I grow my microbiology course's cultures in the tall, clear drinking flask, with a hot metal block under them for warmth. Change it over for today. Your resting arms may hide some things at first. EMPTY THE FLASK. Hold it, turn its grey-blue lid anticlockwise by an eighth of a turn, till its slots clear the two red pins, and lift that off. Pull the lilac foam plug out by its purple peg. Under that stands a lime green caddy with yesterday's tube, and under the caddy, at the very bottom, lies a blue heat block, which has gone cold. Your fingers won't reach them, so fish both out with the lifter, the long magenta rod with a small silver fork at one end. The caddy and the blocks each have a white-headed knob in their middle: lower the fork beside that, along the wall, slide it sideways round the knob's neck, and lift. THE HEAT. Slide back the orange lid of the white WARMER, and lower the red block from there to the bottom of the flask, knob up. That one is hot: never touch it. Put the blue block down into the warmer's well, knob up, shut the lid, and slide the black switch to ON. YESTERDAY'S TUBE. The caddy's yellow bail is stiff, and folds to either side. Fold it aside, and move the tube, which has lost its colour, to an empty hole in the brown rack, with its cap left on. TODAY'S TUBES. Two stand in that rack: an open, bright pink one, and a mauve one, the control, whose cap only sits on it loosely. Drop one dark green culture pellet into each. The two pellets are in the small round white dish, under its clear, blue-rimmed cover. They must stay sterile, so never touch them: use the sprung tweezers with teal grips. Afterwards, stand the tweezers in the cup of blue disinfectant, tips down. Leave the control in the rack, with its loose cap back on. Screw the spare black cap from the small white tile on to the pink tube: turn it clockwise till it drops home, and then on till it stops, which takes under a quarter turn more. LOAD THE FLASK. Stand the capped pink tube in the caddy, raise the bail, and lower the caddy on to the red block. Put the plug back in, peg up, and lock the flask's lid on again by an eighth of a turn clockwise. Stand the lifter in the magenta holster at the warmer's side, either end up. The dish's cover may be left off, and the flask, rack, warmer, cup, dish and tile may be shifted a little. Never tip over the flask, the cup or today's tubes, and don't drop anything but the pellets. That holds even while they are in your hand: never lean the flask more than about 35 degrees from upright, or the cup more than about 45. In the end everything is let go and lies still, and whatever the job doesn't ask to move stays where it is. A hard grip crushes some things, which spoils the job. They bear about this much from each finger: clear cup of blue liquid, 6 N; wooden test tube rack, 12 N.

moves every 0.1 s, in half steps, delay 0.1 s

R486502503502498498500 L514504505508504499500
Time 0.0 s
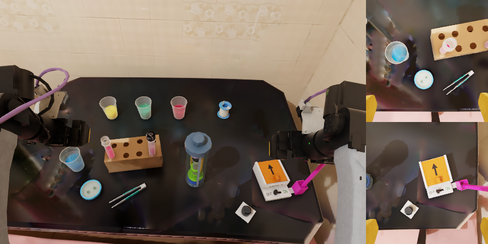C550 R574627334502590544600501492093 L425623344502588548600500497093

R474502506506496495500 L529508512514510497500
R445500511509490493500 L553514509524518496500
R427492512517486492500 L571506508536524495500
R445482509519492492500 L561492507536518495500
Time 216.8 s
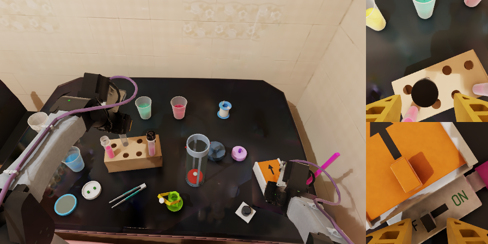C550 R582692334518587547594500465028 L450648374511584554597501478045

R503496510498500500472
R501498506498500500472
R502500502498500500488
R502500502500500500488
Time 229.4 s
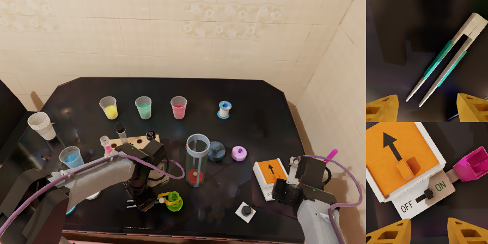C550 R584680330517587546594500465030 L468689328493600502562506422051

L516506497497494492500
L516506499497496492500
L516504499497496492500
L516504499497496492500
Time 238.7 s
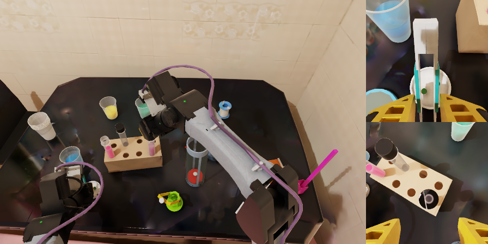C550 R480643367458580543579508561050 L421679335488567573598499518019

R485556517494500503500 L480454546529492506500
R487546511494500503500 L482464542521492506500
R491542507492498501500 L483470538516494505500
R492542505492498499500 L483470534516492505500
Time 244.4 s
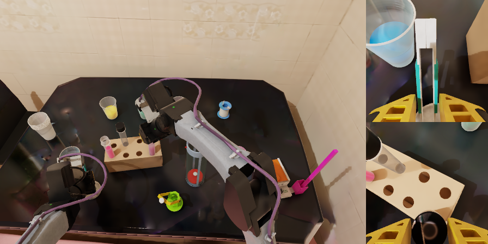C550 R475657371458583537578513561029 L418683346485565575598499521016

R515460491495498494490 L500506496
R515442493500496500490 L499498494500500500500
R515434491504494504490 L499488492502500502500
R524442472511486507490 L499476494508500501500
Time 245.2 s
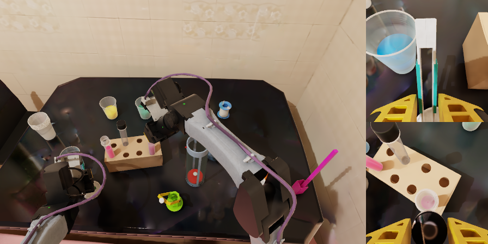C550 R482648364451580535573515567029 L417678347484559579598499521016

R526398452543474528490 L502490496
R531424441540472527490 L500494496
R531448441534476519490 L500492496
R533448441536478521490 L500492498
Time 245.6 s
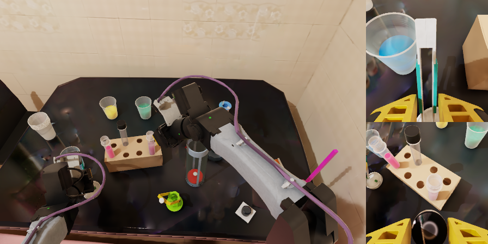C550 R488641357440569540565513575029 L417678347483559579598499522016

R529448441538478521490 L502492498
R531460437536480517490 L502492498
R522458454531484515490 L502494500
R515462463529486514490 L502496502
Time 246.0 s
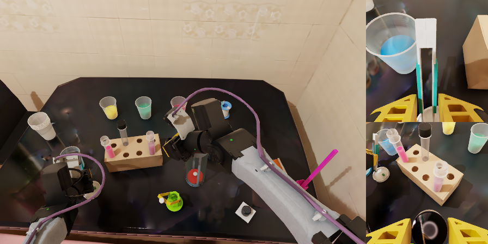C550 R494639349433560543559509580029 L417677346483559579598499522016

R513472467525488510490 L500498502
R515480465521488508490
R513478467519490508490 L500496502
R514474471519492508490 L502496502
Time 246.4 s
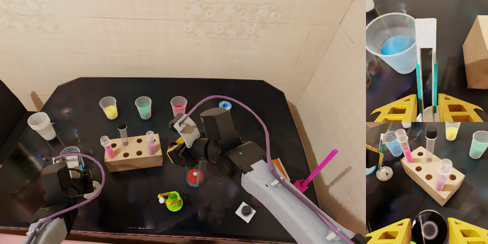C550 R496640345430555544557506582029 L417677346483559579598499522016

R512476473517492507490 L502496502
R510476477516492505490 L502496504
R506470481517492507490 L502496504
R504464482517494507490 L502496504
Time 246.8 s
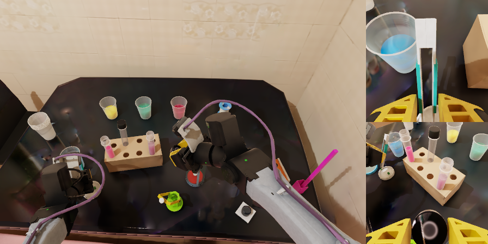C550 R497640344428553545555505583029 L417678346483559579598499522016

R503464484517494507490 L502496504
R503466484515494507490 L500496504
R503472484512494505490 L500496504
R503478484512494505490 L500496504
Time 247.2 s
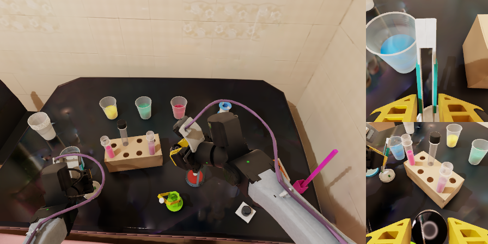C550 R497638343427551546555504583029 L417678346483559579598498522016

R505478486510496503490 L500496502
R505478486510496503490 L500496502
R503478488510496503490 L500496502
R501488492506496501490 L500496502
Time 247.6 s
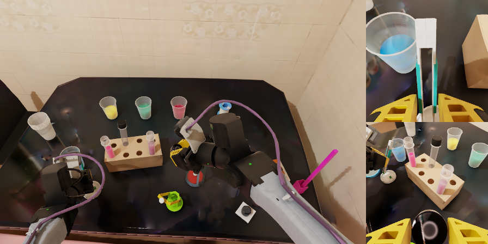C550 R497635342426548547554501584029 L417677346483559579598498522016

hold
R500504500
R500504502
R500506502
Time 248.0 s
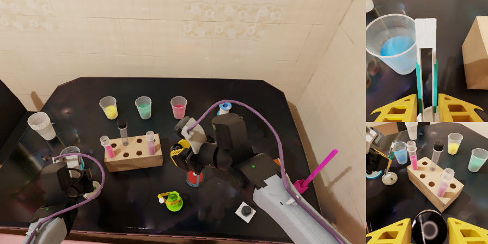C550 R497634341425547546553500585029 L417677346483559579598498522016

R500504502
R500504500
R500504502
R500504500
R500504500
R500504500
R500504500
R500504500
R500504500
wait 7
L508484497500502502500
L517470492500506500500
L529444485498510500500
L540432476496512500500
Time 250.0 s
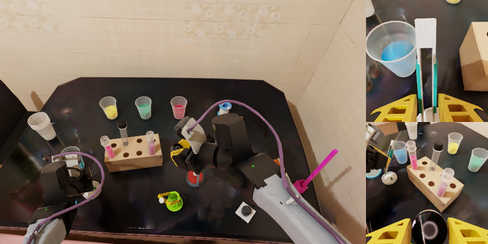C550 R497634342425547546553500585029 L419671346484556581598498520016

L550418480492516501500
L553412481490518501500
L550414496486518499500
L547416506486516501500
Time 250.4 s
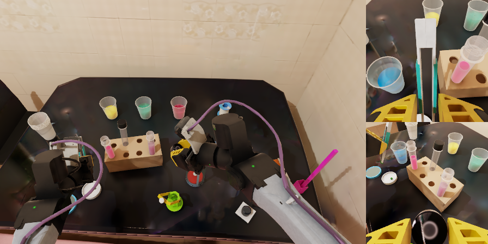C550 R497634342425547546553500585029 L427650347494551586600498508016

L546422522484516501500
L543428534484514501500
L541438553486512501500
L540438567490512503500
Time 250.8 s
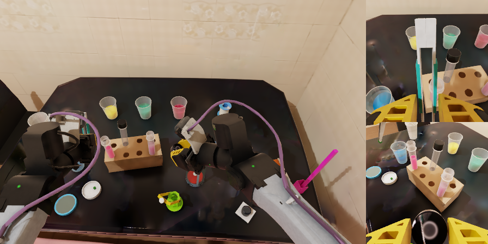C550 R497634342425547546553500585029 L436630354503550587600498497016

L529470576492508503500
L517496579496504502500
L508522570
L503534558
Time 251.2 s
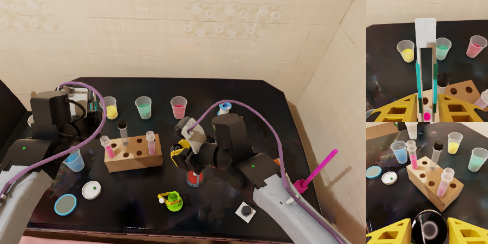C550 R497635341425547546553500585029 L439626366506553585600498494016

L500530548
L499518534506498501500
L498528524
L497546516
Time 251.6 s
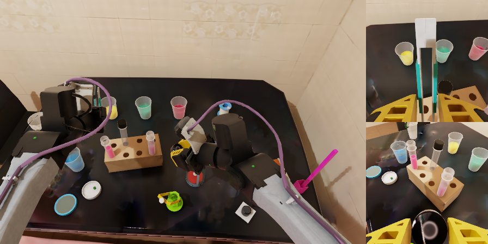C550 R497635341425547546553500585029 L440627371506550586600499493016

L497558510
L497554508494498503500
L497546506494498503500
L497540506494498503500
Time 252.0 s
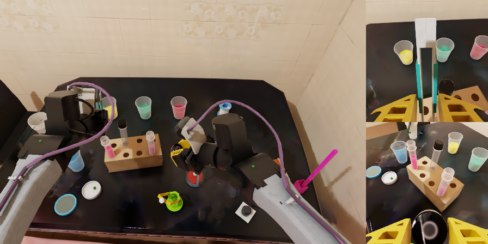C550 R497635341425547546553500585029 L440631371506551586600499493016

L496546502494498503500
L496550500492498503500
L496546500492498503500
L496534502494498503500
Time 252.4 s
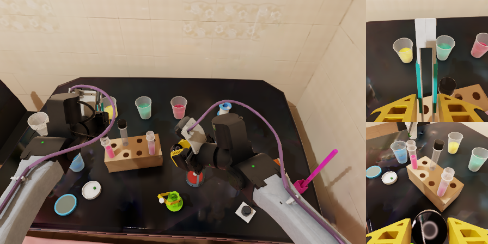C550 R497635341425547546553500585029 L440634371506552585600499493016

L496528504
L496528504
L496528502
L496528502
L498526502
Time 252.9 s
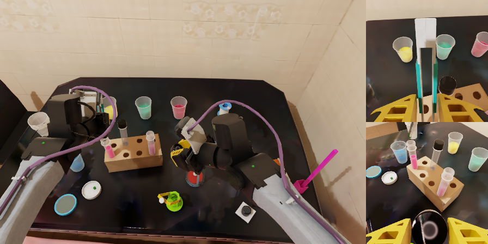C550 R497635341425547546553500585029 L440635371506552585600499493016

L498520502
L498512504
L498506502
hold
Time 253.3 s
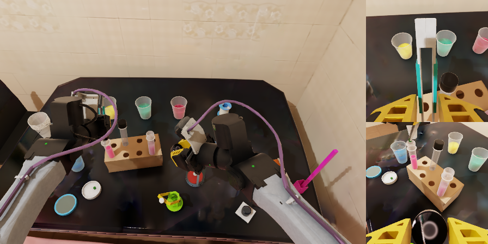C550 R497635341425547546553500585029 L440637371506554584600499494016

hold
hold
hold
hold
